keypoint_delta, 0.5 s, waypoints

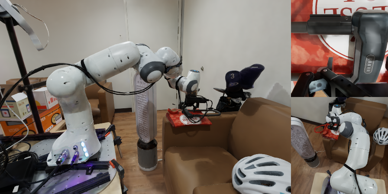R 316 468 1029, -2 98 21, -100 0 -8, 85. Camera 517, -1 30 95, 100 4 0

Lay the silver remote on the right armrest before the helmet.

R497461491500500500500500500
